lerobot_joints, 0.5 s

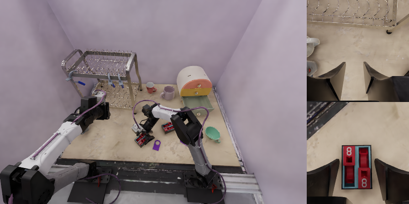R joints 42 127 91 -59 -55 -97, 213 52 38, -60 56 -57, 68 73 0, 77. L joints -7 64 48 -25 -5 -4, 318 277 167, 75 -1 -66, -1 -100 0, 38. Camera -91 -47 801, 63 4 -78, 4 -100 -1
{"right_j1.pos": 42.3, "right_j2.pos": 127.1, "right_j3.pos": 91.0, "right_j4.pos": -59.3, "right_j5.pos": -54.5, "right_j6.pos": -96.7, "right_grip.pos": 87, "left_j1.pos": -6.6, "left_j2.pos": 63.9, "left_j3.pos": 48.3, "left_j4.pos": -25.1, "left_j5.pos": -4.6, "left_j6.pos": -4.0, "left_grip.pos": 43}

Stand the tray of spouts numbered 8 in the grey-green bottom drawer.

{"right_j1.pos": 41.5, "right_j2.pos": 124.4, "right_j3.pos": 94.7, "right_j4.pos": -65.7, "right_j5.pos": -54.6, "right_j6.pos": -96.3, "right_grip.pos": 57, "left_j1.pos": -6.6, "left_j2.pos": 63.9, "left_j3.pos": 48.3, "left_j4.pos": -25.1, "left_j5.pos": -4.6, "left_j6.pos": -4.0, "left_grip.pos": 42}
